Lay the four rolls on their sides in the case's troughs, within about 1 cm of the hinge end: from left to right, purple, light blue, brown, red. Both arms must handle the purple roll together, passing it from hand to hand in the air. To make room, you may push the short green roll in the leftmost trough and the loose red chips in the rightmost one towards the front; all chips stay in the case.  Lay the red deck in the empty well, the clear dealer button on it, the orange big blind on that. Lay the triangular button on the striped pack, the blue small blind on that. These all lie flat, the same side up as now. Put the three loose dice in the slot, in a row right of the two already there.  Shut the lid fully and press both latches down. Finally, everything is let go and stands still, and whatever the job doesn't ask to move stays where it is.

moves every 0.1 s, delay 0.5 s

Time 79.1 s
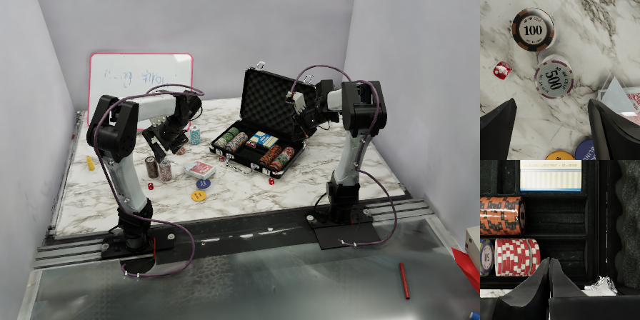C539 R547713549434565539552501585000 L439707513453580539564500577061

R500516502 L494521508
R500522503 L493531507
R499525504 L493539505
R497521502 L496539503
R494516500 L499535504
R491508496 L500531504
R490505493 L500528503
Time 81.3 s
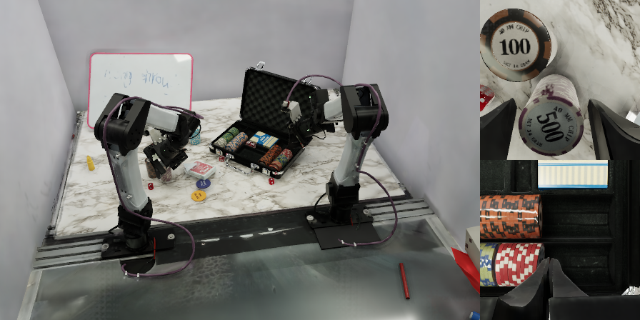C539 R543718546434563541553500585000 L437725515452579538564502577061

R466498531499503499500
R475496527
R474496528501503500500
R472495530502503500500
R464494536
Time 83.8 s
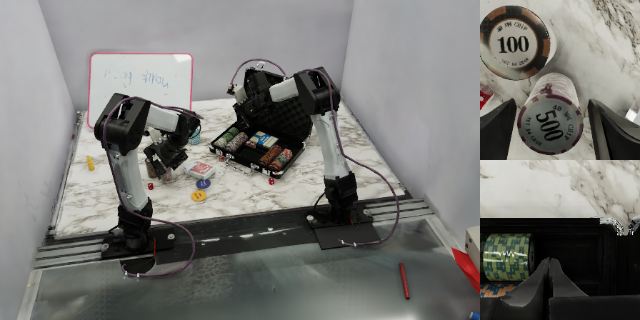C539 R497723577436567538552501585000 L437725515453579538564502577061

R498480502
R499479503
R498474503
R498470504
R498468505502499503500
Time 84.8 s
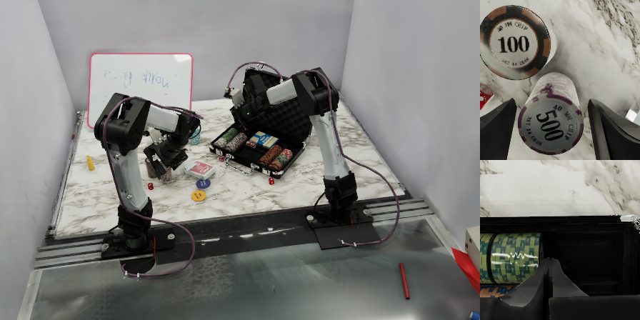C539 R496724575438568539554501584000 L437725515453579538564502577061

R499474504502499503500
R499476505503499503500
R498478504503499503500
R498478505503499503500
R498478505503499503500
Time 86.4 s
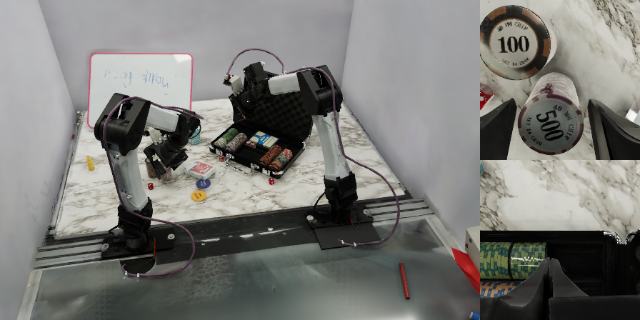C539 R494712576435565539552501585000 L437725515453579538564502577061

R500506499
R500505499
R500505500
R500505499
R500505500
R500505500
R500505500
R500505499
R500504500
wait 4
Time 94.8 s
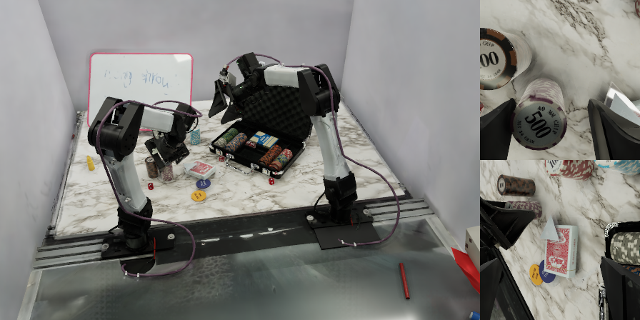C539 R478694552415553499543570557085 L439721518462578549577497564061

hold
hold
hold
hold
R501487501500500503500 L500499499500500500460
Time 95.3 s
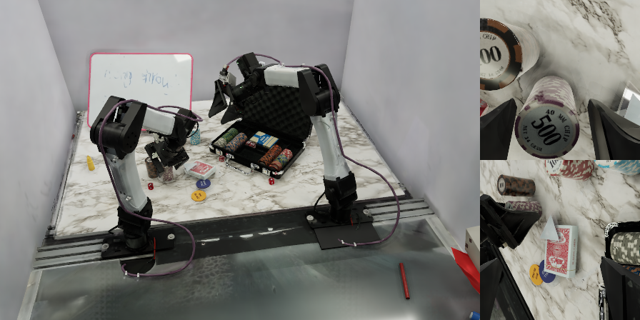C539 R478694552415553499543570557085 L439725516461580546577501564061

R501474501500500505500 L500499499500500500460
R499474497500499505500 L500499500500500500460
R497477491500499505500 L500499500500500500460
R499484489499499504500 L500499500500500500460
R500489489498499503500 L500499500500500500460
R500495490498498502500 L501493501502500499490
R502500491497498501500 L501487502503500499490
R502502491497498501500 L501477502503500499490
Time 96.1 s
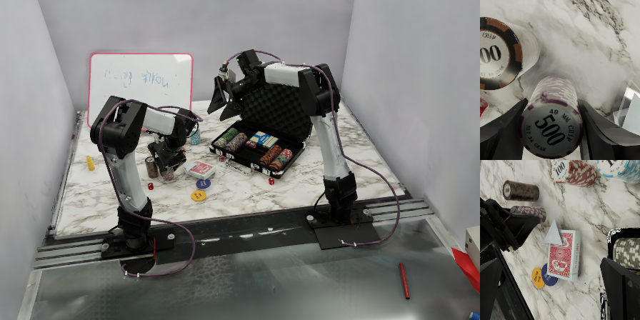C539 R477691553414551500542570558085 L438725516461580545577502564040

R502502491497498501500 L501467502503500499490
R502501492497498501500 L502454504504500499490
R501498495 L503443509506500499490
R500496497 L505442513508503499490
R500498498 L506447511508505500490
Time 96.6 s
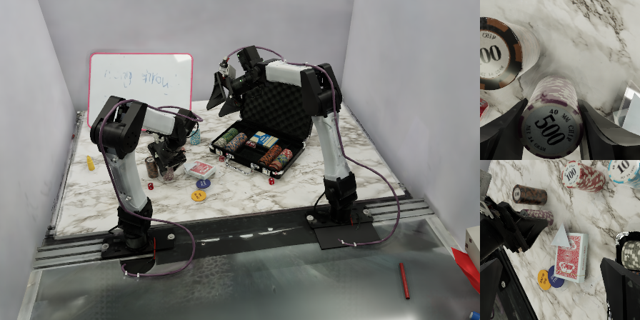C539 R477687552413549501540570559085 L438725516461580545577502564040

L509459512510511501490
L513466514513515501490
R500502501 L519470520517520501490
R500502501 L524473526521523500490
R500502501 L526477528522524500490
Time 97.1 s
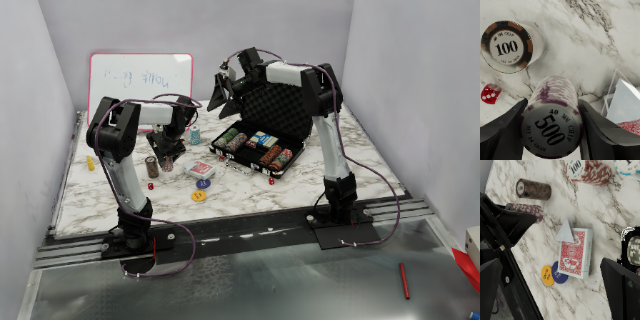C539 R477687550412548498539572558085 L439714516462581545578502563040

R500502501 L527478531523524499490
L529474534525525498490
L531470537527525497490
L533466538529526497490
L535463538530526496490
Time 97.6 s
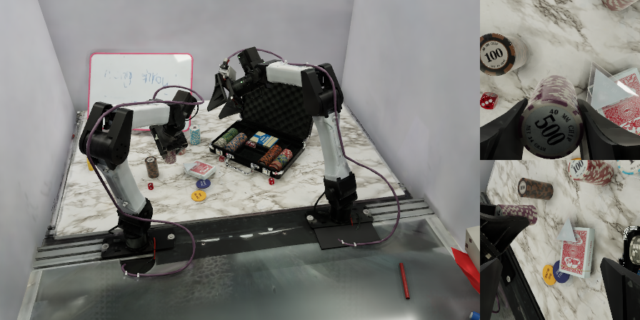C539 R477687550412548498538572558085 L443708518470576557588499548040

L536461538531527495490
L536458538531527495490
L536454539532527494490
L537452539533527494490
L535453539533526494490
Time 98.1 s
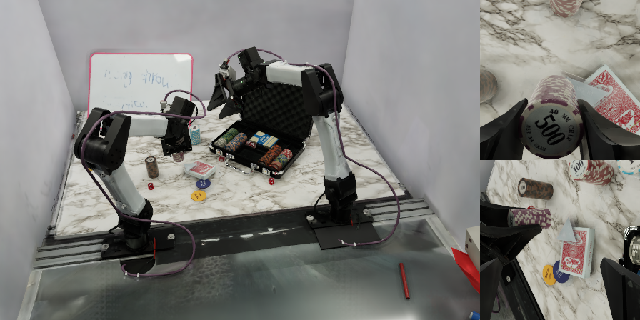C539 R477687550412548498538572558085 L449710523487568572598495522040

L535456537532527495490
L533458534530526495490
L531456531529524495490
L528453527528521494490
L524454522526516494490
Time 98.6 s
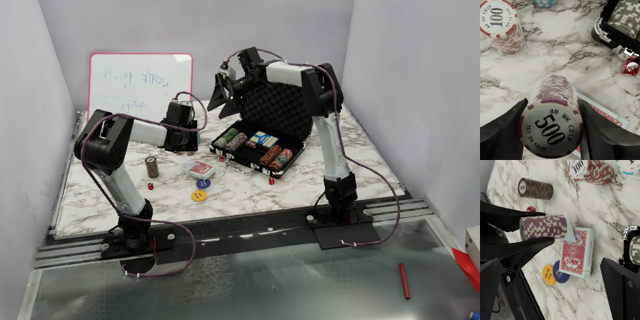C539 R477687550412548498538572558085 L458709531513553584599492490040

L521455519524513494490
L518457518523512494490
L517459518522512495490
L516460518522512495490
L517459517522512495490
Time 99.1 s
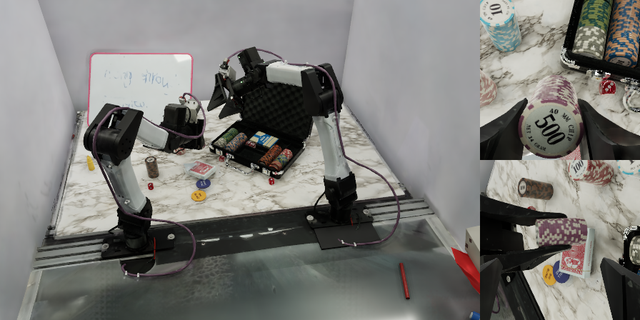C539 R477687550412548498538572558085 L465708538534541584594493465040

L516458516522511495490
L514456515521508495490
L511456514520506495490
L509456513518504495490
L509458512518504495490
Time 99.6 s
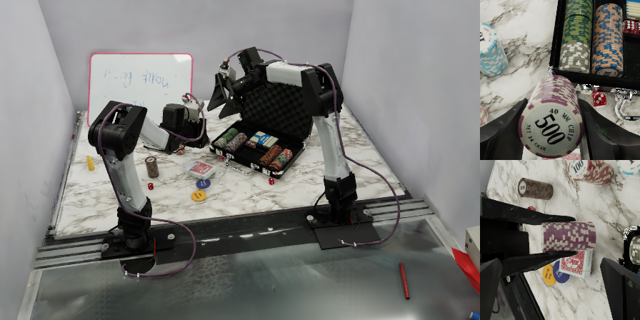C539 R477687550412548498538572558085 L469707540544535583589495455040

L508459512517503495490
L507460512516503495490
L505464511514502495490
L504468510512501496490
L503472509511500497490
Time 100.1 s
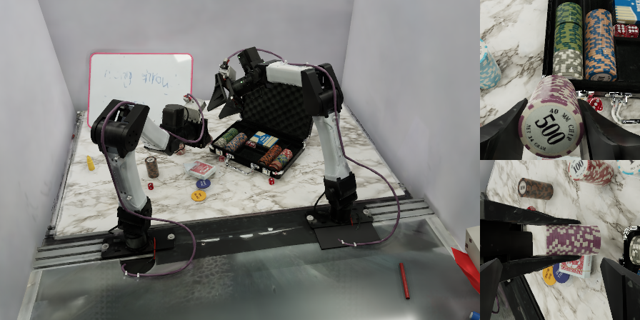C539 R477687550412548498538572558085 L471707541549531581586496449040

L503477507509500497490
L502483505506500498490
L501490502503500499490
L500496500
hold
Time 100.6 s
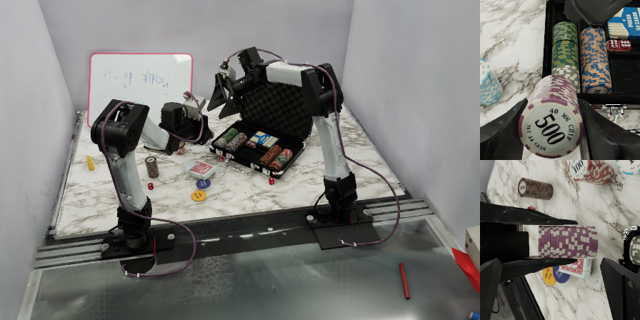C539 R477687550412548498538572558085 L472702543552524582585498447040

hold
hold
L500501498
L500503499
L500504499
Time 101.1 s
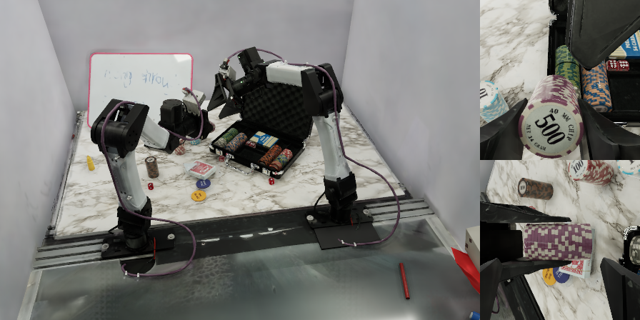C539 R477687550412548498538572558085 L473697545553517583584500446040

L500505499
L500505499
L500505499
L499505499
L499504499
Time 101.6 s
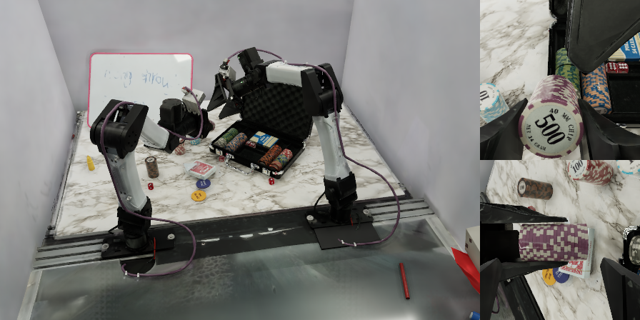C539 R477687550412548498538572557085 L473696545553516583584500446040

L499504499
L499504499
L499503499
L500502500
hold
R494503499
R489506499
R487508498
R486509496
R488507496
R489506497
R492506497
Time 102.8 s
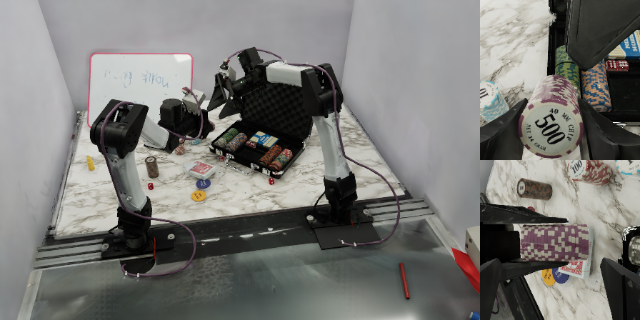C539 R477688550412548499539572558085 L473696545553517583584500446040

R493508496
R494510494
R494510494
R495508495
R496505496
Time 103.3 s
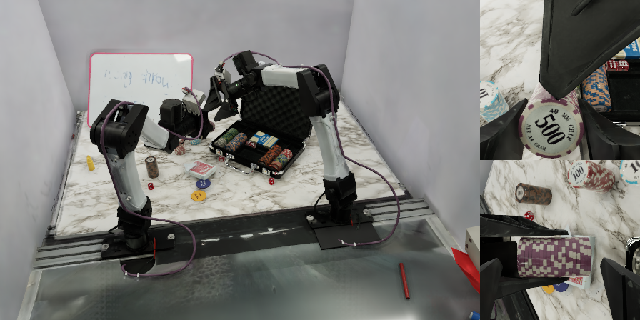C539 R473690550412548499538572558085 L473696545553517583584500446040

R498503497
R499503497
R499504497
R499503497
R499502497
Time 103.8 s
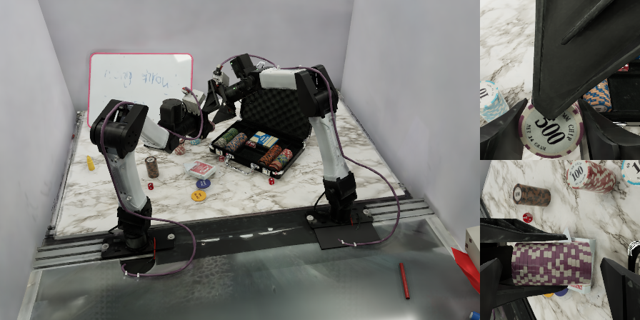C539 R471692549412548499538572558085 L473696545553517583584500446040

R499501498
hold
hold
hold
R500500500500501500460
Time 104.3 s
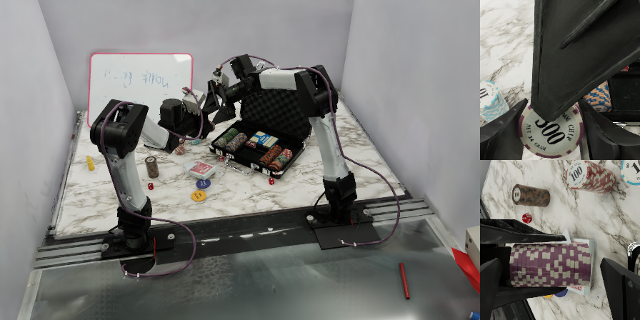C539 R471693548412548499539572558085 L473696545553517583584500446040

R500500500500501500460
R500500500500501500460
R500499500500501500460
R500498500500501500460
R500498500500501500460
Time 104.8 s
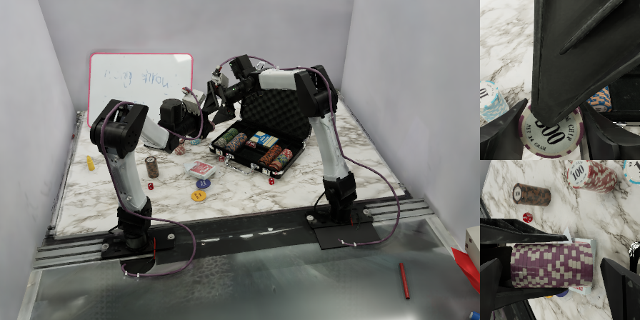C539 R470693548412548498538572558079 L473696545553517583584500446040

R500498500
R500498500
R500498500
R500498500
R500497499
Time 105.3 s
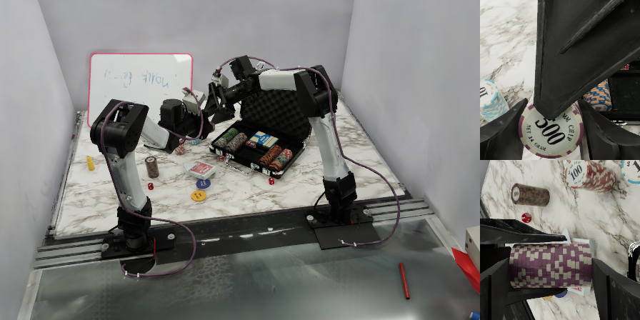C539 R470694548412548499539572557066 L473697545553517583584500446040

R500497499
R500497499
R500497499
R500497500
R500497500
R500497500
R500497500
R500497500
R500497500
R500497500
R500497500
R500498500
R500498500
R500498499
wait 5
L499500500500499500522
L499500500500499500522
L499500500500499500521
R500498500502497502490 L499505498
R500496501503496503490 L499509497496500501500
R500496501503496503490 L500510496495500501500
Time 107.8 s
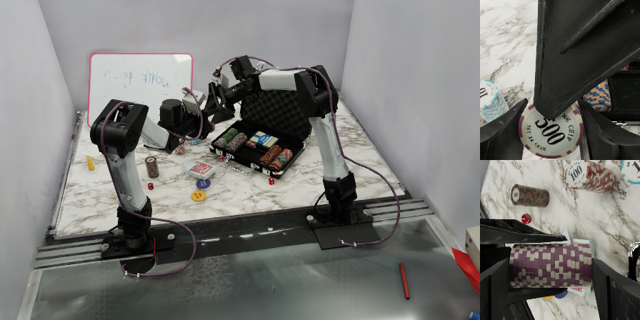C539 R470693548412548499539572558066 L473696545553517583584500446040

R500496501503496503490 L500509497496500501500
R500496501503497503490 L492507485496500501500
R500496501502497502490 L485503474497501501500
R500497501502498502490 L477502467495499501500
R499497501 L474502466494498502500
R505493509503500501490 L471510471488495503500
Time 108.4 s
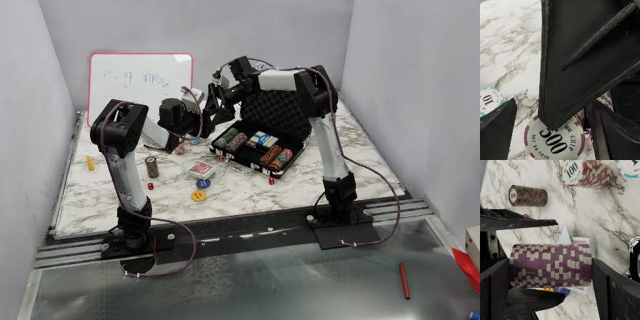C539 R470694548414550500542572554066 L472694546552514584585501447061

R510489517505501499490 L470521473483494505500
R517491526510501497490 L467531475477491506500
R522493532514502496490 L464537477473489507500
R527504534518503493490 L463537478472487507500
R529514532520504490490 L462531481472486507500
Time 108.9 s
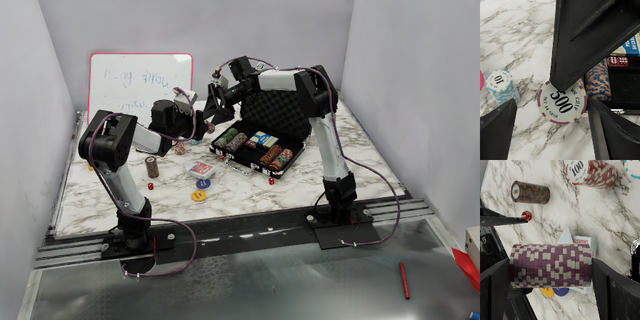C539 R470694547413549498539572557066 L466691538549514586587501450061

R530516533523505488490 L462523482474485507500
R532517535525505487490 L461520481475485506500
R534516536526506487490 L461521480475485506500
R534512539528506488490 L461522478474484506500
R534508541529507489490 L461521478474484506500
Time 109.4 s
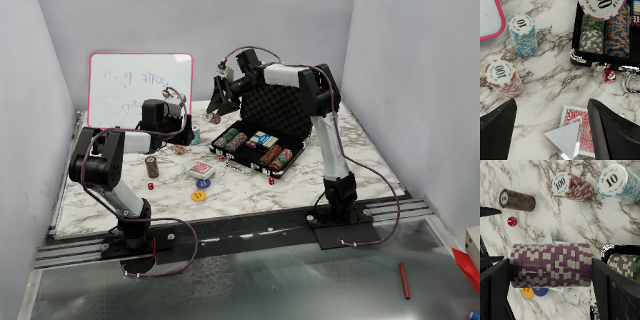C539 R476691556413548505539563567066 L454696530538535585592496461061

R533505543531506490490 L462521478474484505500
R531505542530506491490 L462524477474484505500
R530506542529506491490 L462526476473484505500
R525510538525506492490 L474521480479489503500
R521513533522506493490 L485514486486493502500
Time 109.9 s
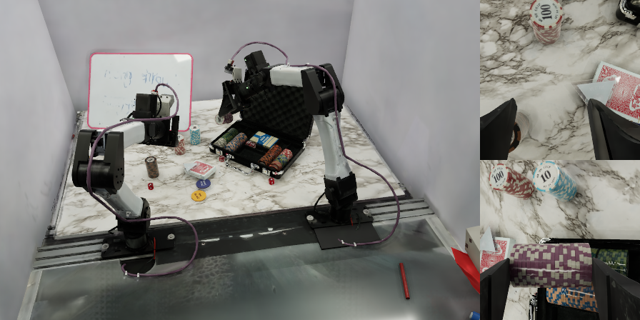C539 R486698566419555519545540579066 L440700524519559579598496479061

R515516526517506495490 L494510490491496500500
R511519521513506496490 L498506494494498500500
R508514518510505497490 L499504497496498499500
R507514517508505498490 L499503499497498499500
R506516516506506498490 L499503500497498499500
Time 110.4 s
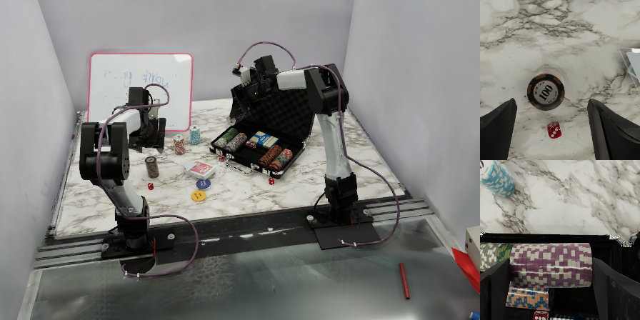C539 R495704576423554534549515586066 L428705518502577564600500497061

R507521514504506498490 L499503499
R507522512503506497490 L499502499
R507521512502506497490
R507520512502506497490
R506518509501506497490
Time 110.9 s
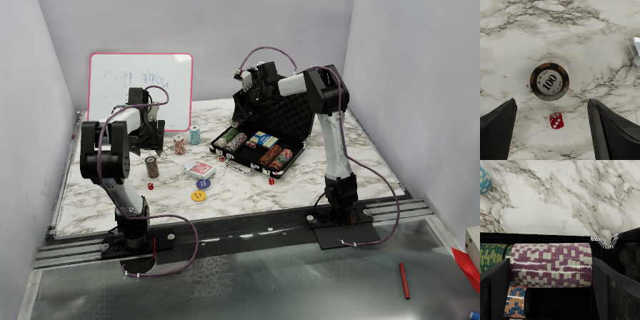C539 R497707579424551539548505587066 L427706516501580560600500498061

R505517507501506496490
R504517504501506496490
R502516502501506496490
R503515503501506497490
R503514503501506496490
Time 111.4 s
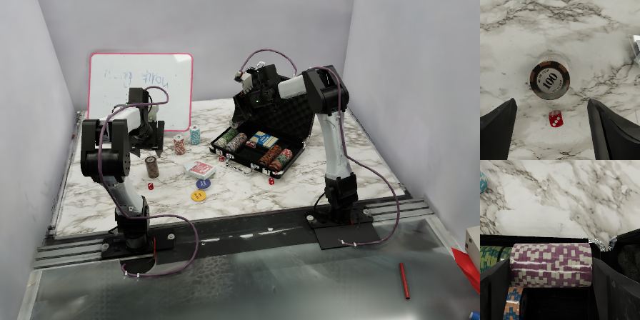C539 R497709579423550540548504587066 L427707516501581559600499499061

R503514502500506496490
R503514501499506496490
R503514502499506496490
R504514501499506496490
R504514501499506496490
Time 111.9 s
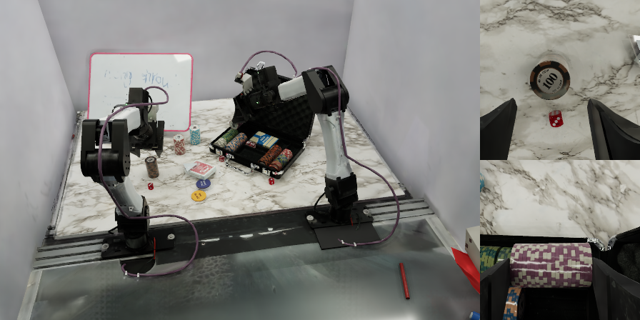C539 R497710579423549541549503587066 L427707516501581559600499500061

R505514500498505496490
R506514499497504496490
R506513498496503496490
R507513498496502496490
R507513498496502496490
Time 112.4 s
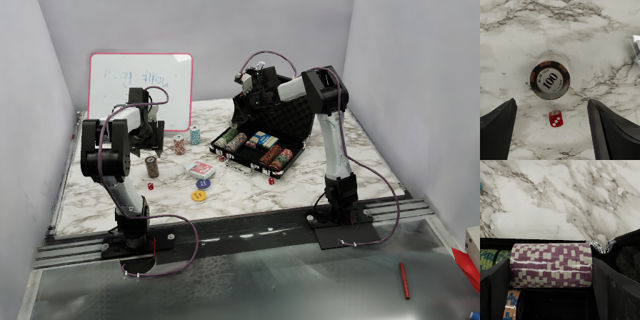C539 R496710580424548543550501587066 L427707516501581559600499500061

R506513497497501496490
R507504500497501496490 L499510505
R508495502497502496490 L498521510
R509487503497502497490 L498531511
R510480505497502497490 L498538507
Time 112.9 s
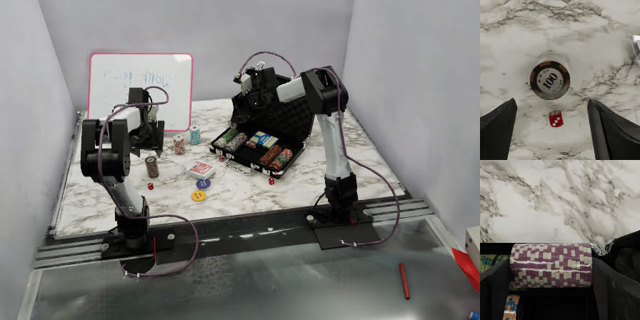C539 R496710580425548546552500585066 L427707516501581559600499500061

R508479504 L499533501
R504479503 L500526501
R502479504 L501521502
R500479504503498502490 L501523501
R500479504503498503490 L501522498
R500479505503498503490 L501521497
R499479505504498503490 L501519497
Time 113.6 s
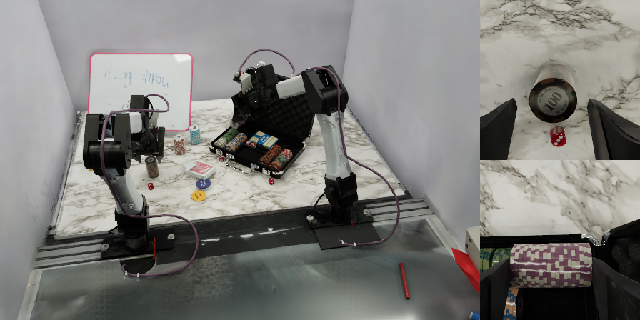C539 R498710580429554545555502584066 L426715519500581558600499501061

R498479506505498504490 L501520496
R495478506506498505490 L501521496
R493478506506498505490 L501520495
R492478506506498505490 L501516495
R491478506506498505490 L501513495
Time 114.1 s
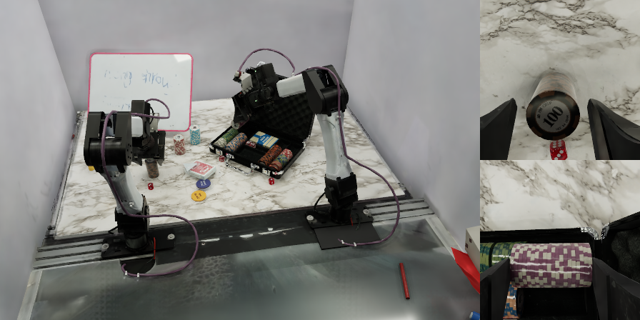C539 R499710580430556544555503583066 L426719520500580560600499501061

R492481505506498505490 L501511495
R493486504505498504490 L501512494
R495492503503499503490 L501512493
R497498502 L501511493
R499502501 L501507496
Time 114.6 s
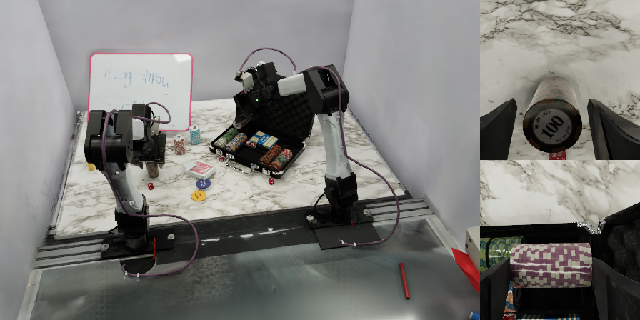C539 R500709580430557544555503583066 L426722520500580560600499501061

R499503501 L501502499
R500503501
R500504500
R501504500
R501504500
